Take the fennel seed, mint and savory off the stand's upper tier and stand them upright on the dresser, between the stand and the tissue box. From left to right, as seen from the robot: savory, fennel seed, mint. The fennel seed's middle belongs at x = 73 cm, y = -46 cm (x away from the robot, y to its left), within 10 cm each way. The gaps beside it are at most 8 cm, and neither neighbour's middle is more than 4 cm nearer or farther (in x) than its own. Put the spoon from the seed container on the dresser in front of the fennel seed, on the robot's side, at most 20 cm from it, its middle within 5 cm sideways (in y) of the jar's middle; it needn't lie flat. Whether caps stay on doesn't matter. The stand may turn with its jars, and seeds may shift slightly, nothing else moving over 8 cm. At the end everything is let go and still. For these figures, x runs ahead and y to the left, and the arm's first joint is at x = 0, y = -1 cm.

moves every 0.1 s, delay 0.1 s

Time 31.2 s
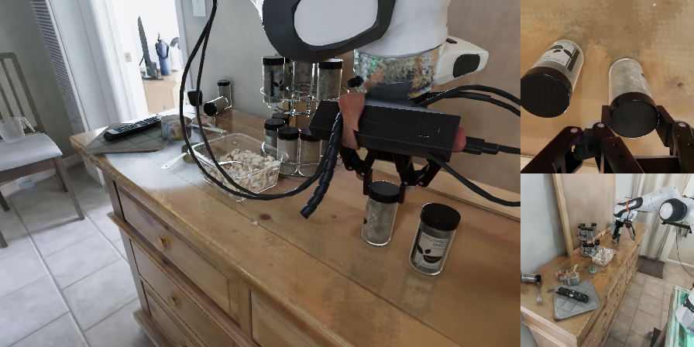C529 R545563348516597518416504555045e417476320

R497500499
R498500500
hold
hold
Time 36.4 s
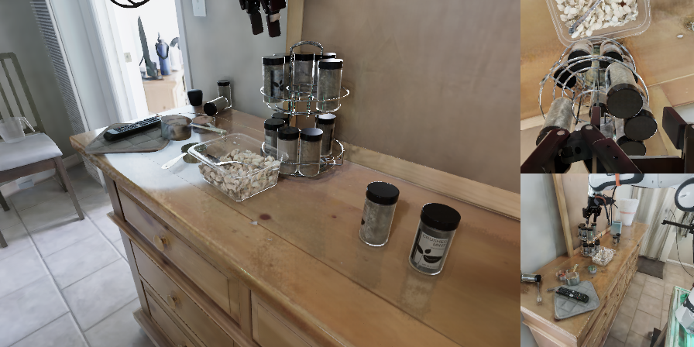C529 R503514411516598509453500589061e392457338

R512533506
R511525505
R510518504501499497500
R509512504502499497500
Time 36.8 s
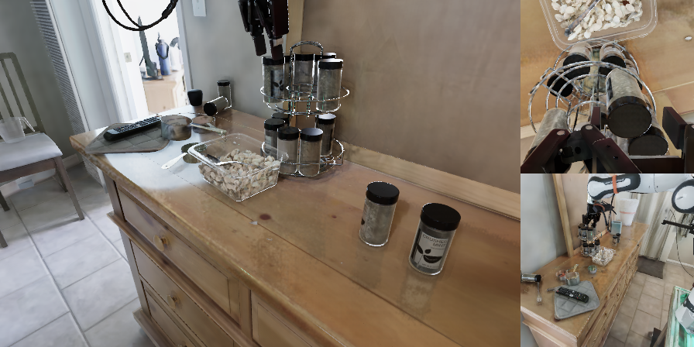C529 R504524412516598508453500588061e393458339

R508509504502499497500
R507505503
R507503503
R507501503
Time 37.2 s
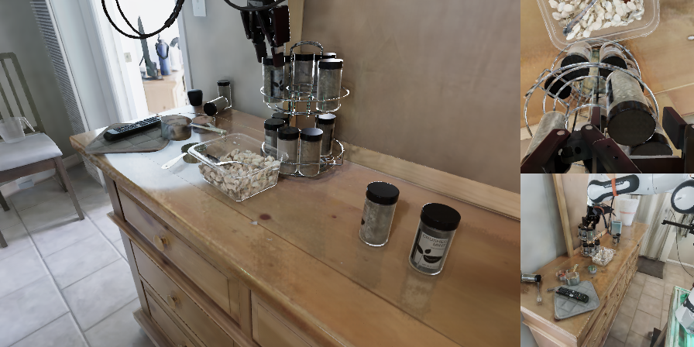C529 R505526412516598508453500588061e394459339

R506501503
R506501503501499498460
R506501503501499498460
R505501502501499498460
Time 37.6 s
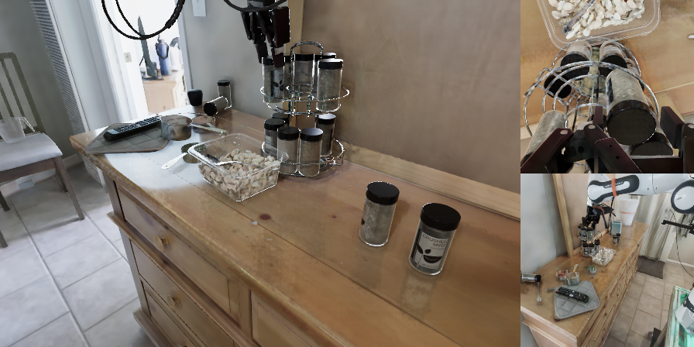C529 R505527413517598509453500588052e394459339

R504501501501499499460
R502498500500499499460
R501495499500499500460
R500490499500500500460
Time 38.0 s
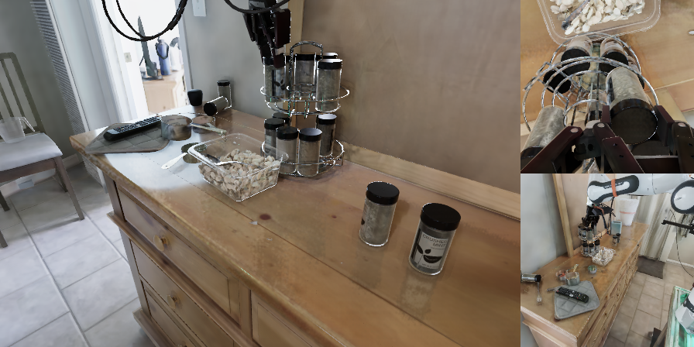C529 R506526413518598510453500588044e394459339

R499485498
R499482498
R498479498
R497481498
R496485498
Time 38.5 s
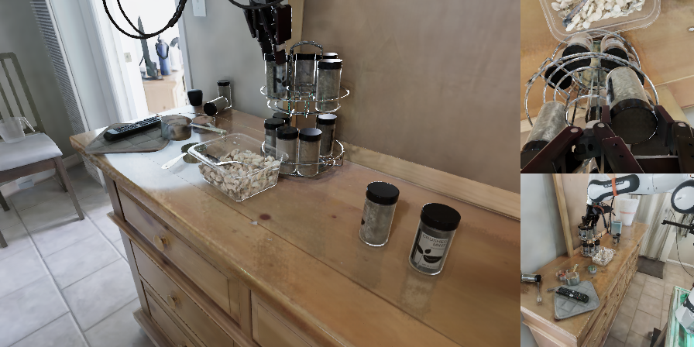C529 R507524413519598510453500588044e394459339

R495488497
R495490497
R495492497
R497494498
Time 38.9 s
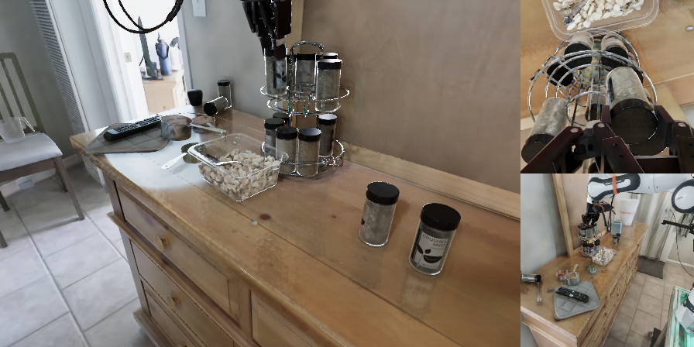C529 R507522413519598510453500588044e393458339

R498498499
hold
hold
hold
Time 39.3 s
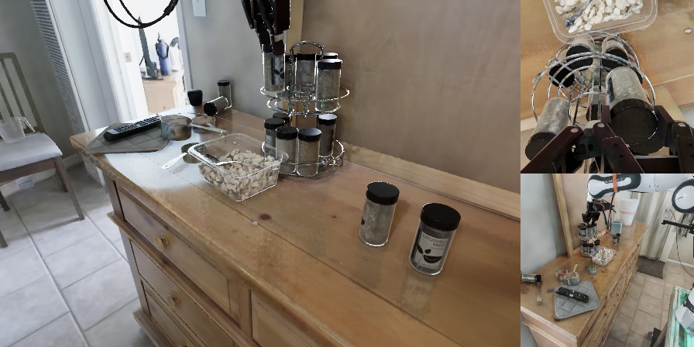C529 R506521413518598510453500588044e393458339

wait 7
R500494501
R500487501
R500473497
R499461493
R498462472
R496467452
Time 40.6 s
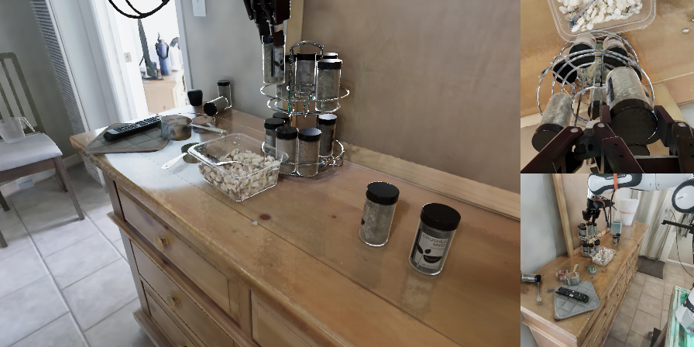C529 R506515411518598509453500588044e393458338

R498485428
R498502412
R506523410
R515537415
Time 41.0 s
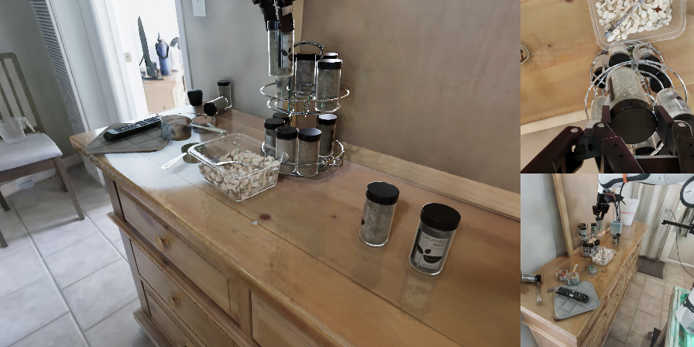C529 R509510391518598507453502588044e390453332

R527553433503500499490
R536564448503500499490
R540574465503500498490
R544581477503500498490
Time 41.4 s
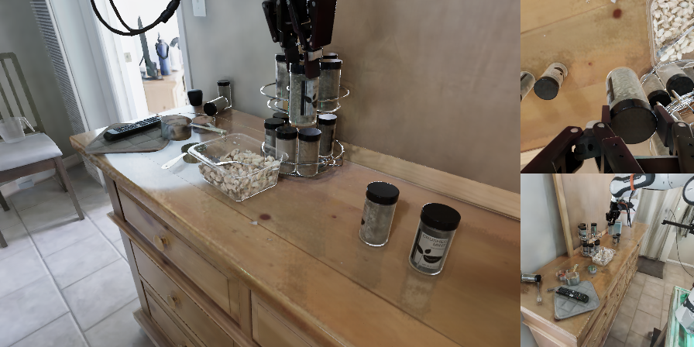C529 R517525368516598507454501589044e392453326

R539579488503500498490
R533573494502501498490
R524557499502501498490
R518543502503500497490
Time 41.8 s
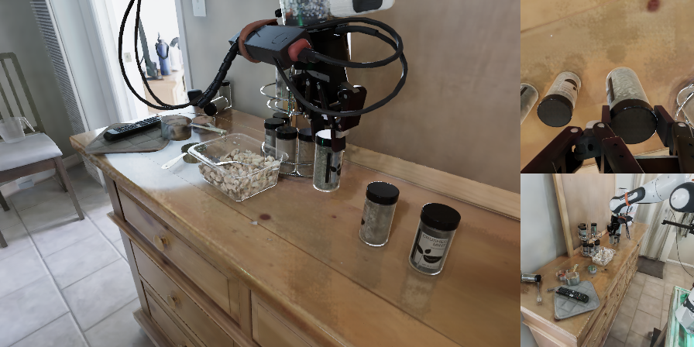C529 R526550362516599507454501589044e401460327

R513528504503500497490
R510519503503500497490
R507512503503501498490
R506508503503501498490
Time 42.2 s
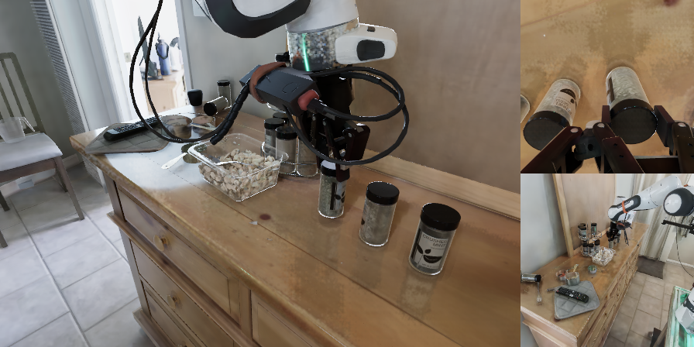C529 R529561362516598507453501588044e406464329

R506504503503501498490
R506502503503501497490
R506500503503501497490
R505500503503501498490
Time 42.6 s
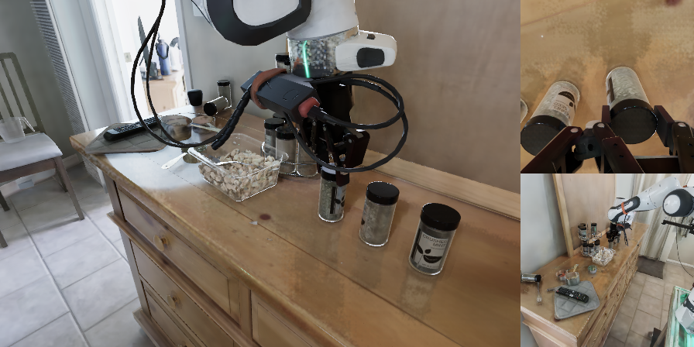C529 R529562362516598507453501588044e406465329

R504500502503501498490
R504500502503501498490
R504500502503500498490
R502501502
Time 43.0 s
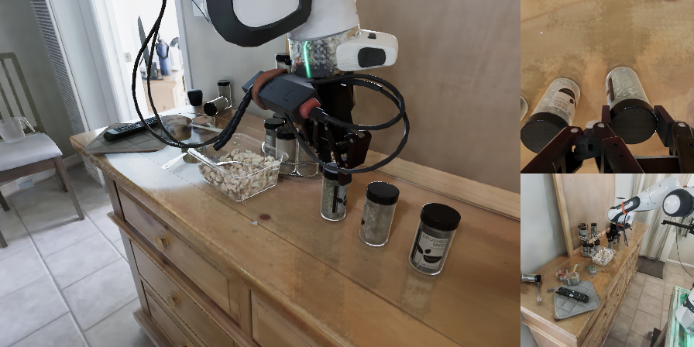C529 R530562362517598508454501589044e406465329

hold
hold
hold
hold
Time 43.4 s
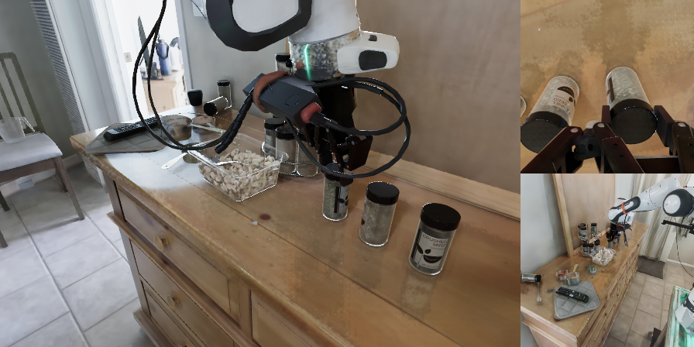C529 R531563362518598510454500589044e407465328

hold
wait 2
R499499499500500500518
R499499499500500500518
R498492499500500500518
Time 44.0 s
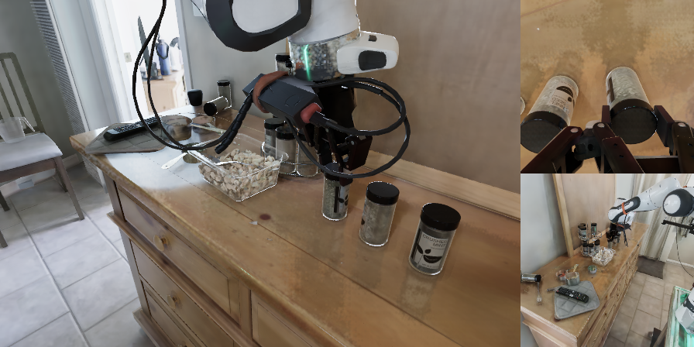C529 R531563363518598510454500589048e407465328

R496486498500500500511
R489471499499503501500
R480459500499506502500
R456455509498518506460
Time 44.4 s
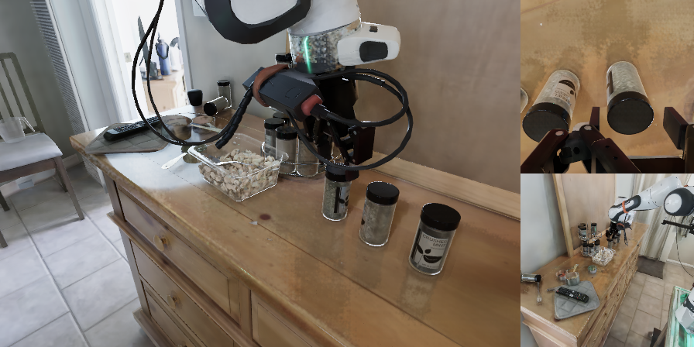C529 R531559363520597511454500589062e405464328

R434455518496528509460
R416470528495534511461
R406485533494535511472
R406501537495537511482
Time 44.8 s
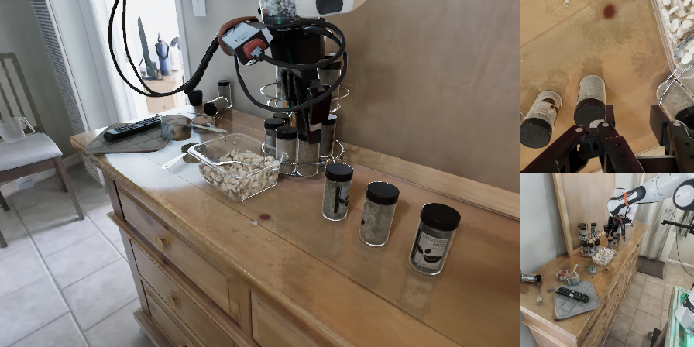C529 R519547370516598508472496596038e397457329

R410512537495538511493
R429515537496537511500
R447516536496536510500
R471513526496528507500
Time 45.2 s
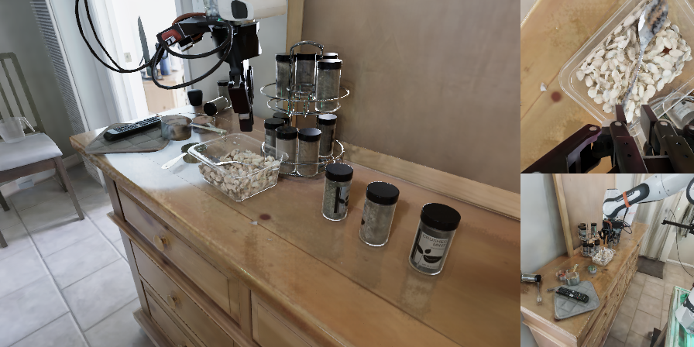C529 R491550388505600504511496599020e385451331

R488511518496520505500
R498508507497513504500
R502505501497508503500
R503501500497506503500
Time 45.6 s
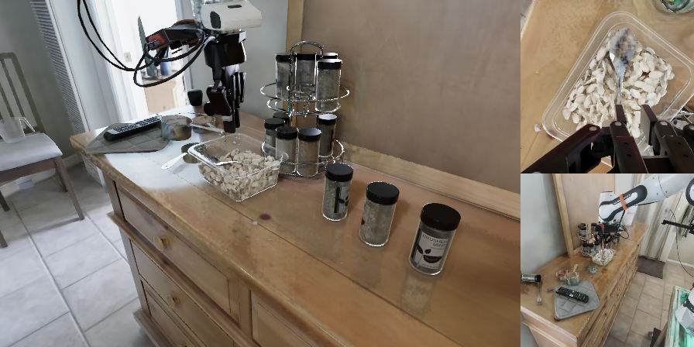C529 R485553394502600503528497596020e385451334

R504499500497505502500
R503499500497504502500
R503499499497504502500
R503500499497503502500
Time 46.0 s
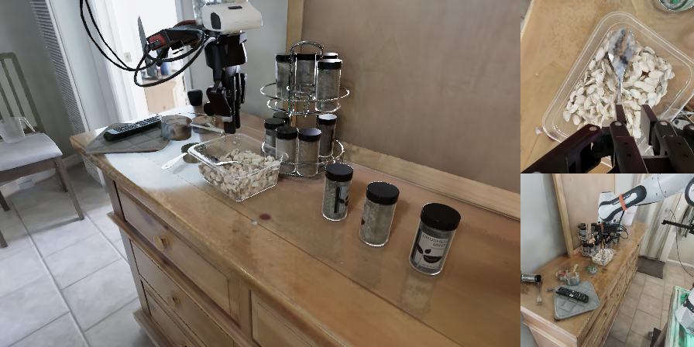C529 R486553395501600502530498595020e385452334

R503500499498502501500
R503500499
hold
hold
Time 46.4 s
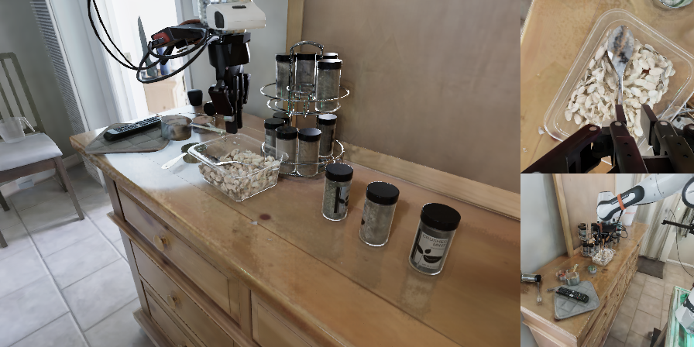C529 R487553394500600501532500595020e386453336

hold
hold
hold
hold
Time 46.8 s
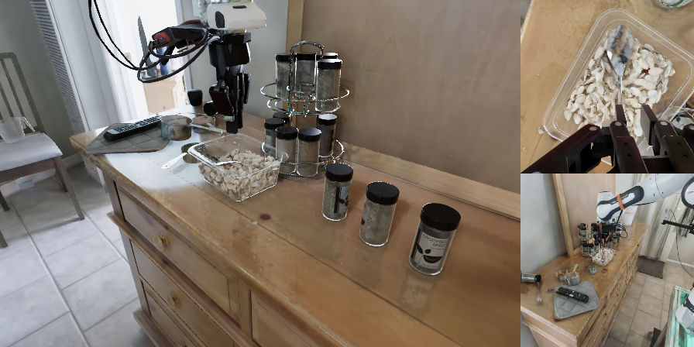C529 R487553395500600500532500595020e387453336

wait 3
R500505499
R501511498500498500500
R503525498500497500500
R506539498500495500500
R506546498500495499500
R506548499501496499500
R504538499502497498500
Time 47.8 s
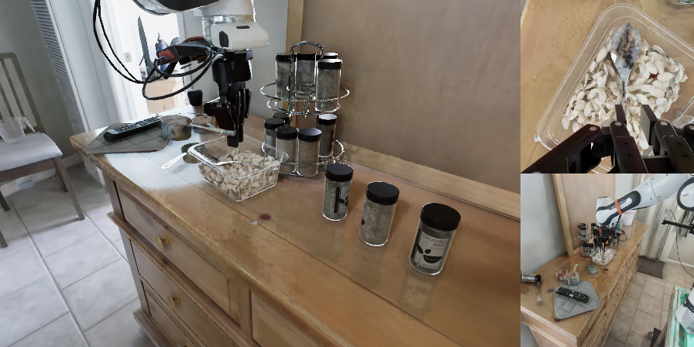C529 R487562394498600498531502595020e389455338

R503528499502497498500
R502519499503498498500
R502514499503498498500
R502510500503498499500
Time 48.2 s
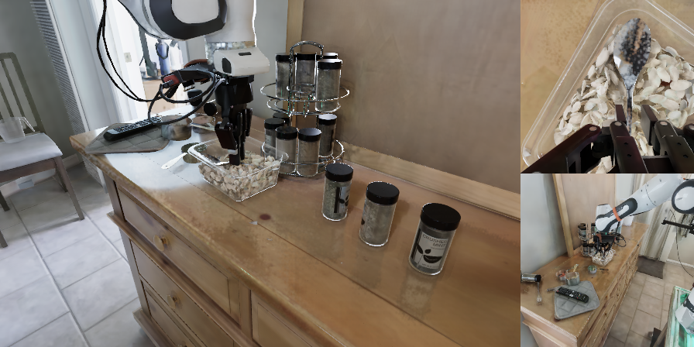C529 R487570394498600498530503595020e391457340

R502508500503498499500
R502506500503498499500
R503506500503498499500
R502506500503498499480
